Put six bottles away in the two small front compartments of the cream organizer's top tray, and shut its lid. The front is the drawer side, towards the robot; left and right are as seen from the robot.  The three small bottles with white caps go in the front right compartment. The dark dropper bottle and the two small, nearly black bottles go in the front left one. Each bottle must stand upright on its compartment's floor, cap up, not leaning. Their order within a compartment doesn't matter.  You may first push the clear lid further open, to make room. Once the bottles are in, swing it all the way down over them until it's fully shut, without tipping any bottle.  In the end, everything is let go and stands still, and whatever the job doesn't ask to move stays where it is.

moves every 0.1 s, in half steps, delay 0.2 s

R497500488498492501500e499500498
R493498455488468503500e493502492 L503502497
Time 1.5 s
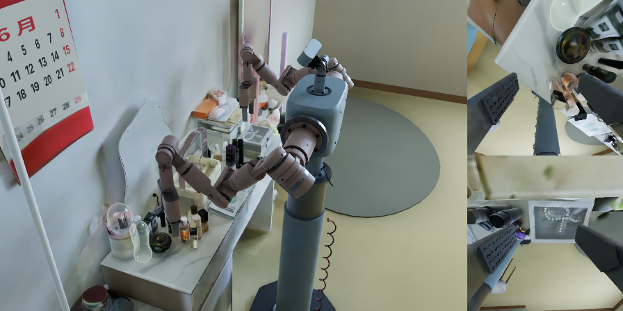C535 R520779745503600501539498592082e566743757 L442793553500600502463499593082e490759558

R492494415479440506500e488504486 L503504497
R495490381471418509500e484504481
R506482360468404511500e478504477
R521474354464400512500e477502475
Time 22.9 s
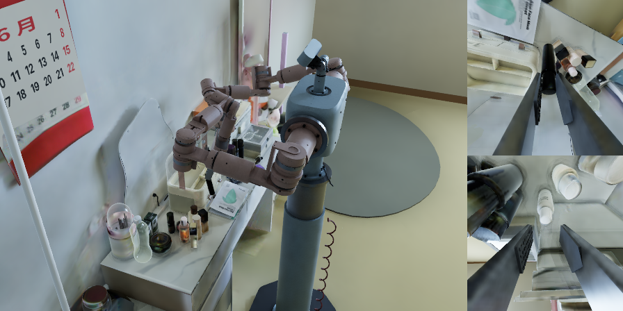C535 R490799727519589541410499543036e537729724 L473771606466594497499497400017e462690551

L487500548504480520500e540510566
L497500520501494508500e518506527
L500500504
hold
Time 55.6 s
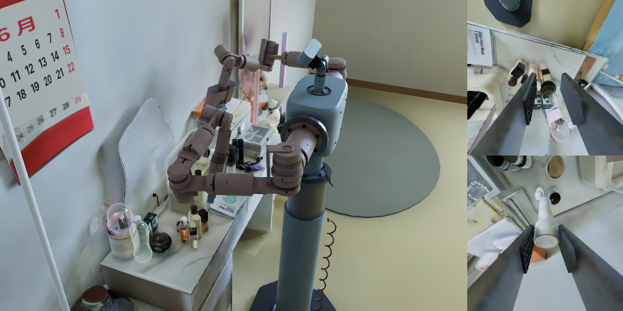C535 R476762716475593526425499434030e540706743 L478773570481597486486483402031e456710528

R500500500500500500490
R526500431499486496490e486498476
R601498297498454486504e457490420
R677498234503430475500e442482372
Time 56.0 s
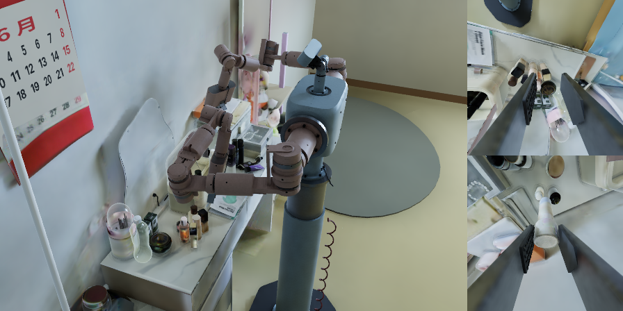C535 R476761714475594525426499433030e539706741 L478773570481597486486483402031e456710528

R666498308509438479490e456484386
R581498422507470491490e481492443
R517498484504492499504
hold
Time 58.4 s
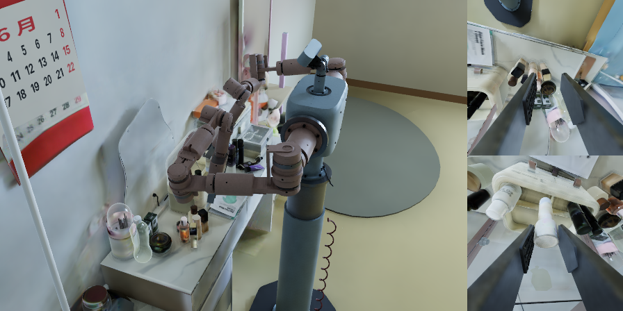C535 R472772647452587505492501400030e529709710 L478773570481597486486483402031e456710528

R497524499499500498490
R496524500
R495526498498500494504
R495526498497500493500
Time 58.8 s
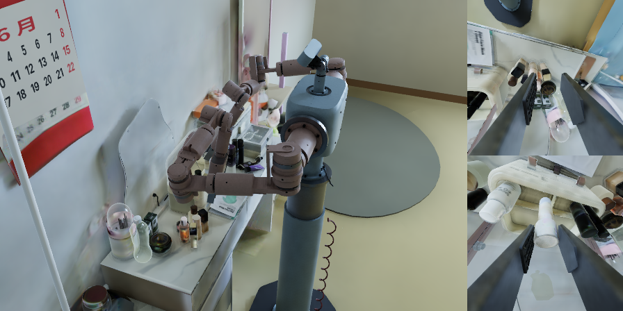C535 R470776648452587505491501400030e529712710 L478773570481597486486483402031e456710528

R495526498497502493490
R496528500497500493490
R499524498499500496504
R500520500
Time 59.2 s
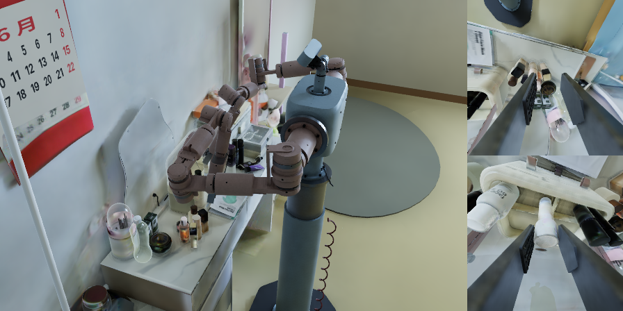C535 R469782648456590504492501400030e530714710 L478773570481597486486483402031e456710528

R500510500500500500514
R500502500500500500507
hold
hold
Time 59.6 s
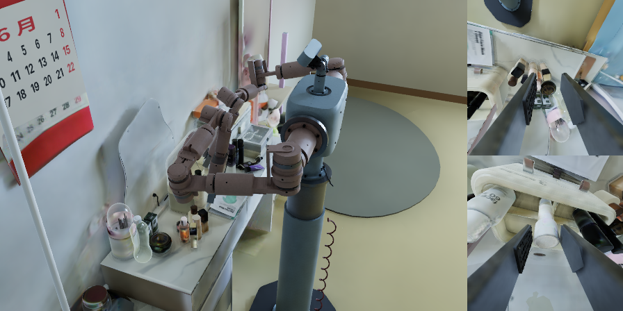C535 R469784648457590504491500400038e530716710 L478773570481597486486483402031e456710528

hold
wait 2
R506488500
R513476499
R519456499
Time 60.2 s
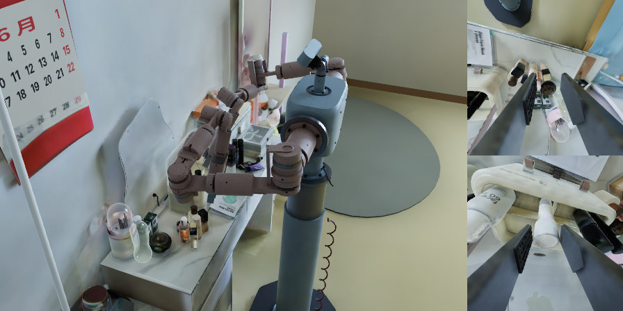C535 R469784648457590504491500400037e530715710 L478773570481597486486483402031e456710528

R525442498
R527434498
R527434498
R516460498
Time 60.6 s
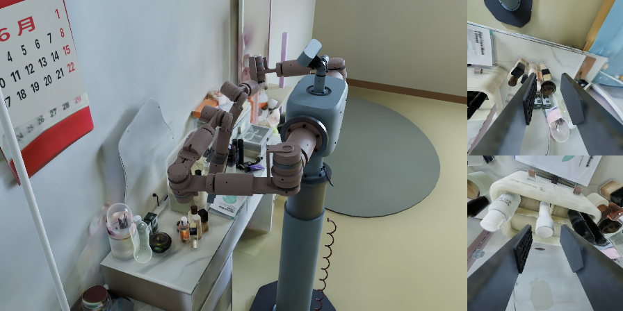C535 R475774647457590504492500400037e529710710 L478773570481597486486483402031e456710528

R504486499
hold
hold
R527518513494502491500e505514524
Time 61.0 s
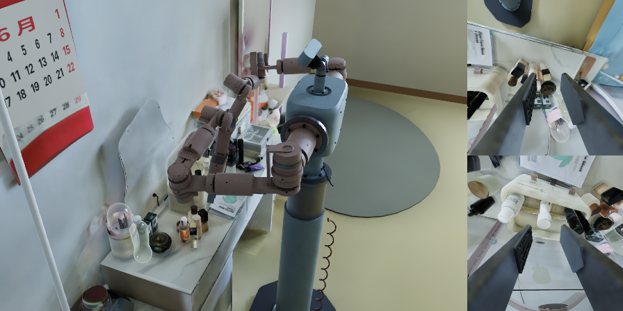C535 R477768646456590504492500400037e530709713 L478773570481597486486483402031e456710528

R593552542484506472500e519544574
R645572566479508459500e535564609
R626558561484506466500e537556593
R558528532494502485500e521528546
R512506508
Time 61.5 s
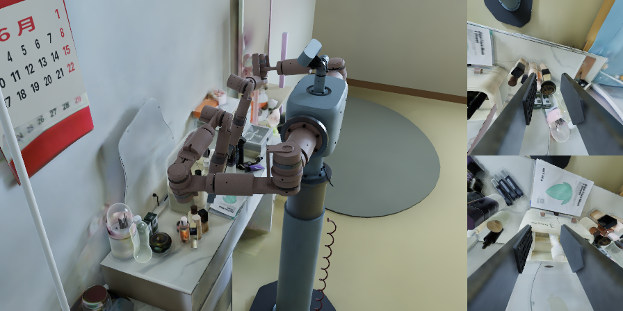C535 R500780657478597495487492401037e533715724 L478773570481597486486483402031e456710528

hold
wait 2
R484504561510508509500e510488530
R455504693535526527500e533454592
R447488791551538540500e558426632
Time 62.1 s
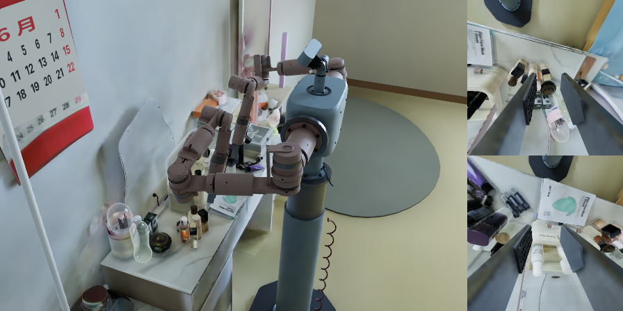C535 R501780659477597495486492401037e536716731 L478773570481597486486483402031e456710528

R468474746541530533500e557434609
R491480616519514516500e531468550
R498492527506502504500
hold
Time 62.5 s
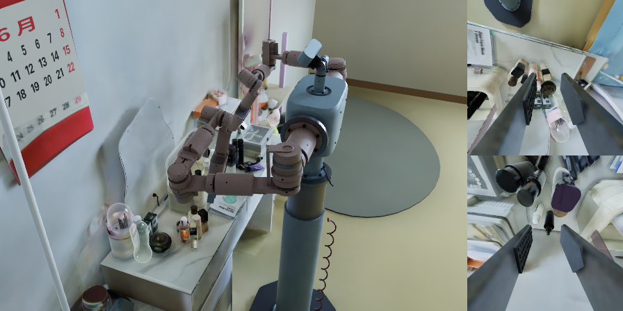C535 R493778705459587527464512407037e544706749 L478773570481597486486483402031e456710528

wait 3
R480510499497506503500e499510496
R434536503493518514500e493536483
R389566515492532523500e488564470
R376586531496536523500e488578460
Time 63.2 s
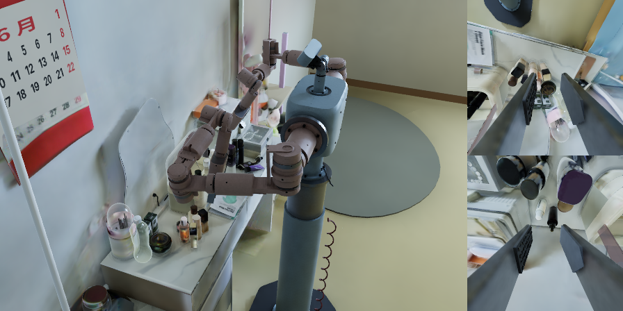C535 R489779705457586528461510408037e544708748 L478773570481597486486483402031e456710528

R397586538500530522500e492574458
R438562529502518514500e498550473
R479528513502506506500e499522487
R496506501
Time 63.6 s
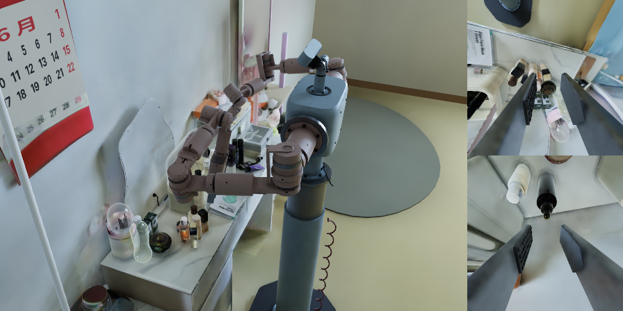C535 R467794711451579536441500419037e542720742 L478773570481597486486483402031e456710528

hold
hold
hold
hold
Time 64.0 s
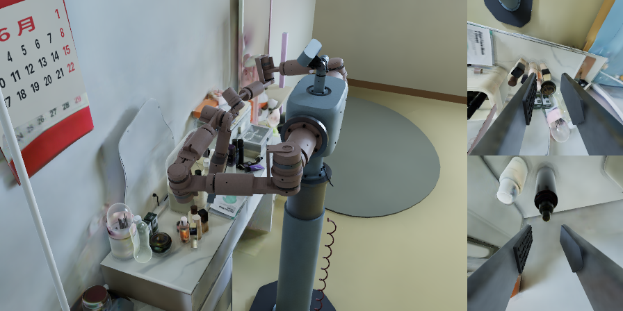C535 R465796712450578537440500420037e543723741 L478773570481597486486483402031e456710528

R500512500
R498524501
R498530501
R498522501
R500522500
R498526501
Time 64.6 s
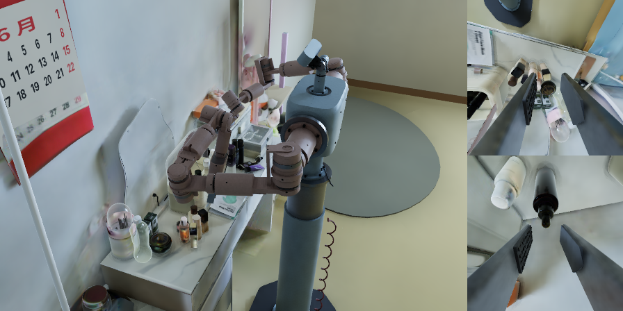C535 R465800712450578538440500420037e543725740 L478773570481597486486483402031e456710528

R500530500
R500520500
R502518499
R500520500
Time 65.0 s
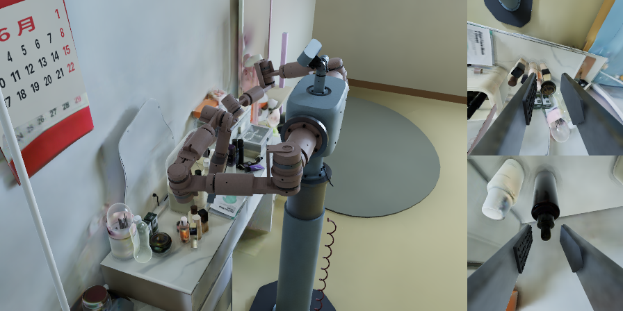C535 R464805713450578538440500420037e543727740 L478773570481597486486483402031e456710528

R500514500499500498478
R500504500499502498478
R500500500500502500491
R499500498500500500493
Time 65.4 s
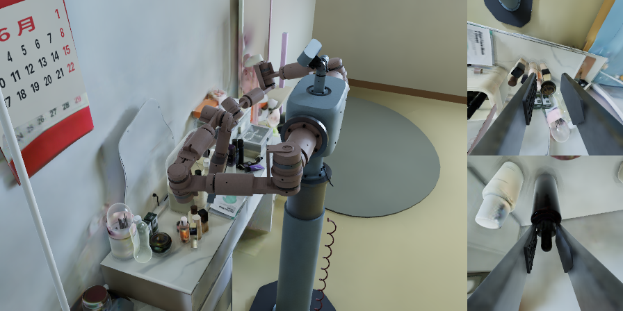C535 R464807713450578538439500420024e544729739 L478773570481597486486483402031e456710528

R499500498500500500493
R502500499500500500493
R500490500
R500480500
R500460500
R498442501
